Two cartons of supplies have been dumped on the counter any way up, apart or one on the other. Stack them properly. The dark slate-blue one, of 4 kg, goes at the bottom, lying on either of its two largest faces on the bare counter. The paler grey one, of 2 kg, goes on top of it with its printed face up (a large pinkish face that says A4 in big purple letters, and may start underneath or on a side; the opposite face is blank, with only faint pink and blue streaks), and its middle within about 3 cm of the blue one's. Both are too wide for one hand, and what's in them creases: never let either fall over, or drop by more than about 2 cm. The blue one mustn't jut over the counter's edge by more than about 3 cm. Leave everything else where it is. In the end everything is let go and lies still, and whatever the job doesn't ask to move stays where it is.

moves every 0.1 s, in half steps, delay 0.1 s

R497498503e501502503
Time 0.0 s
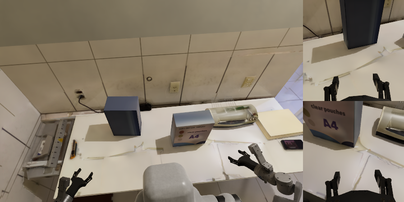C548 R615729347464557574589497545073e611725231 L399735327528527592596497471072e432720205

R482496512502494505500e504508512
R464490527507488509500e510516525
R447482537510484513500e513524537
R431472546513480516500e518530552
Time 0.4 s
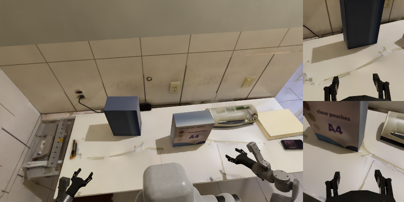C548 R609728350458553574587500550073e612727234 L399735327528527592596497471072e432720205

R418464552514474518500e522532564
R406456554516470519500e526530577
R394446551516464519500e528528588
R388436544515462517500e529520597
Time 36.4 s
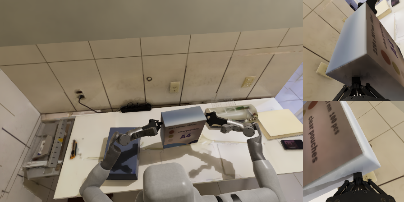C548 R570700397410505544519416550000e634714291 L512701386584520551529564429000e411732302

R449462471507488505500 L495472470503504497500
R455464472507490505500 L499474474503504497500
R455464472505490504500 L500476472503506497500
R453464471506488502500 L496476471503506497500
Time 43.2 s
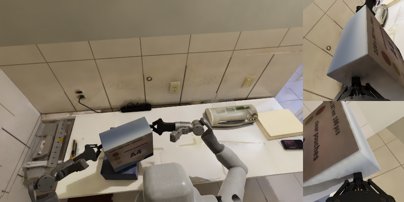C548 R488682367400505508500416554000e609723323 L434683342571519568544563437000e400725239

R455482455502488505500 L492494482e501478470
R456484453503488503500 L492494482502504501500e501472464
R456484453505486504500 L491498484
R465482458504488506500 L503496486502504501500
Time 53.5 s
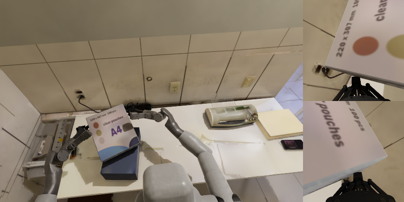C548 R447717422409522536508425566000e564714342 L391717393524531592556573461000e386693252

R464494477501494503500 L531504519
R469494469501496503500 L536504512502508501500
R474498462501498503500 L539508511504508501500
R478502457501498503500 L543514510503510503500
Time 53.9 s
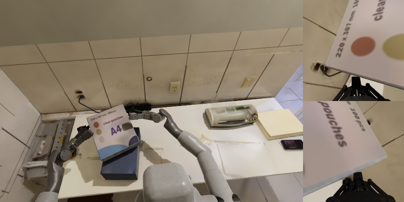C548 R446721424411524539509426566000e563714342 L391721396521531593556574463000e385692254

R477506455501498503500 L544516509501510503500
R476504456501498503500 L544514509502510501500
R472494457503494503500e506498500 L542504508502510501500
R476486452503494503500e514498501 L546496503502512501500
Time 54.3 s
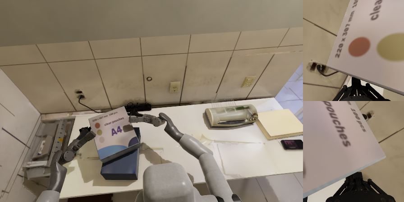C548 R448727423414526545513426566000e567718341 L391726396520532593555575462000e385692255

R484482447503494503500 L549492500504514500500
R486484443502496505500 L552494499504516500500
R486486443500496504500 L553498497502516501500
R486486441500496504500 L552496494502514501500
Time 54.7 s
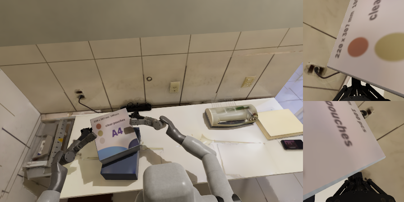C548 R452729420417526549515426566000e572719340 L393728396523532592553575461000e385692255

R488484442502496505500 L553496495504514500500
R488486444502496505500 L553496495504516500500
R480482452502494505500 L548494497503514499500
R480482452502494505500 L546492497503514499500
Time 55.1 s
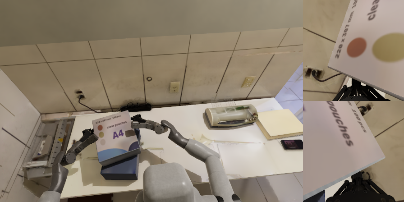C548 R455730416419527552518426565000e577723338 L396729394526532591551576459000e385692254

R486482447502496505500 L552494494503514499500
R489486444500498504500 L552498492503514499500
R489486446500498504500 L552496492503514499500
R489484446502496505500 L552496492503514499500
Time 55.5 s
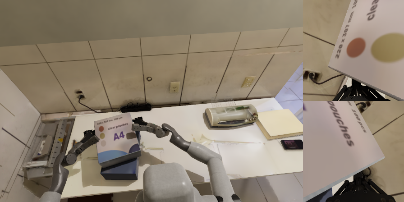C548 R459732412422528556521427565000e580725336 L398731393528532590550576457000e385692254

R491484447502496505500 L552496492503516499500
R491486447502498505500 L552496492503516499500
R490488449502498505500 L552498492503514499500
R489492451500498504500 L552502492504512500500
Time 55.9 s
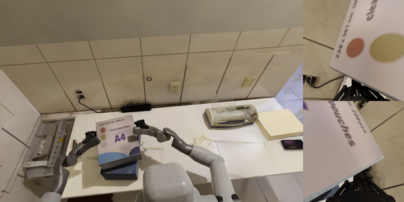C548 R462733408425528560524427564000e584728333 L401732392531533589548576455000e385692254

R490492453500498504500 L552504492504512500500
R490492453500498504500 L552502492503514499500
R492492454500500504500 L552502492503514499500
R492492454502500505500 L552504492503514499500e500510500
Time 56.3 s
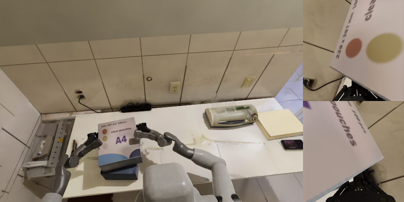C548 R466736404429529564527427563000e586731330 L404735391533532589546576455000e385692253

R488490459 L548502493503512499500e500510500
R484500468499494502500 L538508491498510499500
R484510475496494499500 L530518490496508500500
R483514476496494499500 L528522489494508500500
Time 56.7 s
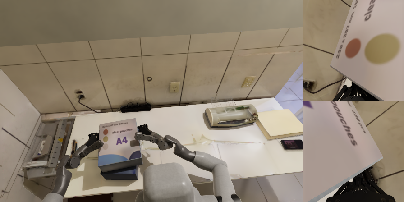C548 R468736402431528566529427561000e588732328 L406735390534531589545577456000e385694253

R489514485496496499500 L519522490496504500500
R495512492 L510522491
R498512495498500499500 L505520493496502500500
R499510497 L502516494
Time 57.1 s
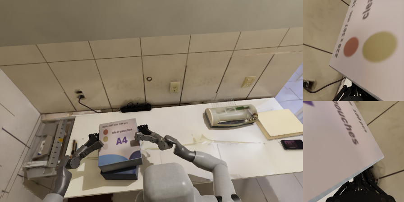C548 R468737402431528566529427561000e588732328 L406736390534531589545577455000e385694253

R503508497 L500512496
R507504498 L496510494496500500500
R511504500 L491508495
R512500502 L489504496
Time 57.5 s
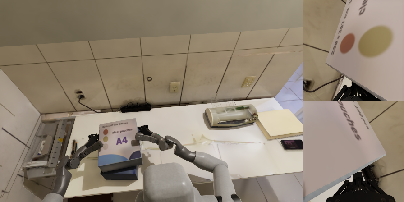C548 R469739402431529566529427562000e588733328 L405738390534533588545577454000e385693253

R511498504 L488500498
R511496504 L488500498
R509496504 L490500498
R509496504500502500500 L490500498
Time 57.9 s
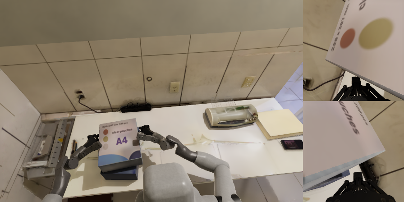C548 R471739402431529566528427562000e590732327 L403738389534534588545576453000e385694253

R507496503 L490500498
R507496503 L492500499
R507498503 L492500499
R507498503 L493500497
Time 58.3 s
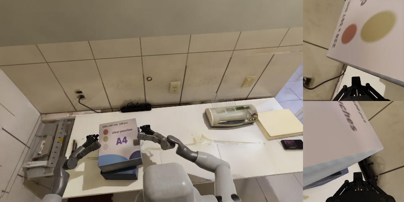C548 R472739402431529566529427562000e591732327 L401739389534534588545576453000e385694253

R507498503 L492500499
R507496503 L492500499
R507496503 L494500500500498500500
R507496503 L494500498
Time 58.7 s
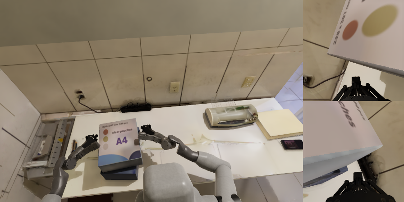C548 R474739403431529566529427562000e592732327 L400739389534534588545576453000e385694253

R507498503 L494498498
R506496502 L494498500
R506496502 L494498500
R503496503 L496500499
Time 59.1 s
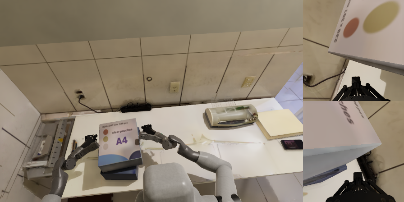C548 R475739403431530566529427562000e593732326 L399739388533534588545576454000e386694252

R503496503
R501496503
R501498503
R501498503
R501498503
R501498503
hold
R508490507500502500536 L490492503500500500536
R515484512500502500536 L483486506500500500536
R519478516501500498527 L477478510502498501528
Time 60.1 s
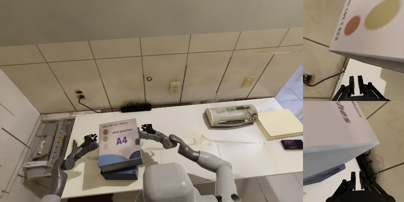C548 R476738404432530567529427562019e593731327 L397738388533534588545576453018e386694252

R518478515501500498508 L479478511502500501509
R518476515 L479478511
R511482511 L484484509
R513482511502500501537 L484484507500500500536
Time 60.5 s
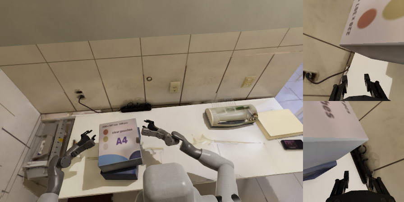C548 R479735407432530567529427562036e595729328 L393734390533533588545576454036e385693254

R515480512502498501537 L482482508500500500536
R519480516500500500524 L479476511502500501524
R519480518500502500506 L479478511500500500506
R519480518 L479478511
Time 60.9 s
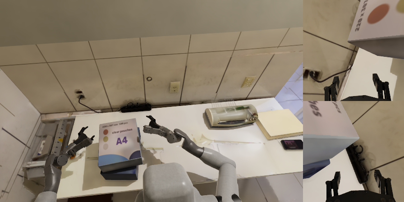C548 R482731410432530567529427562072e597727328 L389731391533534588545576454071e385693255

R515484512 L484482507
R508492507 L494490504
L499496502
hold
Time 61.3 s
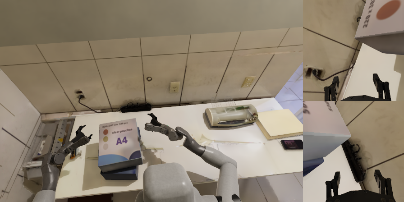C548 R484729412432529567529427562072e598726329 L387729392533534588545576454072e385692256

hold
hold
hold
hold
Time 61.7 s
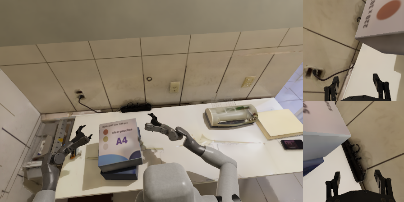C548 R484729412432530567529427562072e598726329 L387729392533534588545576454072e385692256

hold
hold
hold
hold
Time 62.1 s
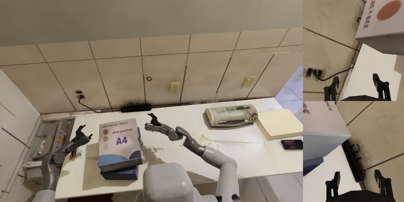C548 R484729412432530567529427562072e598726329 L387729392533534588545576454072e385692256

hold
hold
hold
hold
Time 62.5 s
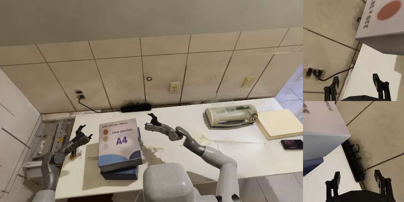C548 R484729412432530567529427562072e598726329 L387728392533534588545576454072e385692256

done
